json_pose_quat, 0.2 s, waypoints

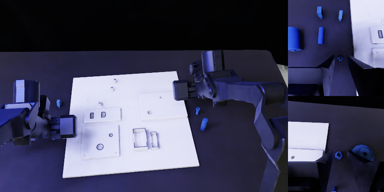R 479 -186 51, 68 9 -72, 13 -99 0, 31. L 317 269 47, 49 3 -87, 6 -100 0, 27. Camera -120 -2 713, 65 -1 -76, -1 -100 0
{"right": {"position": [0.479, -0.186, 0.051], "rotation": [0.024, -0.926, -0.059, -0.371], "gripper": 0.031}, "left": {"position": [0.317, 0.269, 0.047], "rotation": [0.005, -0.967, -0.030, -0.253], "gripper": 0.027}}

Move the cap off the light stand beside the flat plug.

{"right": {"position": [0.479, -0.186, 0.052], "rotation": [0.023, -0.925, -0.060, -0.374]}, "left": {"rotation": [0.005, -0.966, -0.030, -0.255], "gripper": 0.026}}
